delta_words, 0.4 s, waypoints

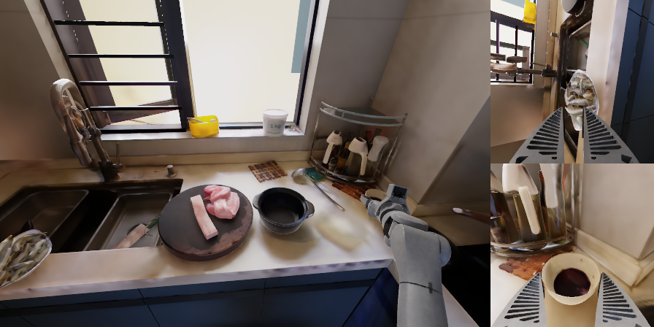R 533 547 577, 42 45 79, 88 0 -47, 102. L -623 447 199, -10 46 88, 14 89 -44, 33. Base. Camera 580, 1 54 84, 100 -1 0

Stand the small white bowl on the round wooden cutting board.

R left 3 up 69 away 1 tipaway 0 close 6 L right 0 open 2
